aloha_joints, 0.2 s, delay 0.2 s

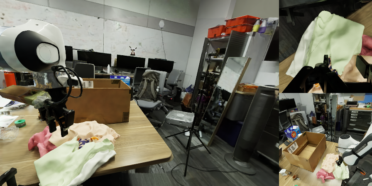R joints 4 -14 7 -169 -1 155 21, 321 59 179, -1 -2 -100, 17 98 -2, 49. Camera 3 -260 450, 96 12 -27, 15 -99 9
[0.064, -0.244, 0.131, -2.951, -0.011, 2.702, 0.362, 0.59]

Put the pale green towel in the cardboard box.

[0.084, -0.229, 0.135, -2.982, 0.031, 2.766, 0.389, 0.60]
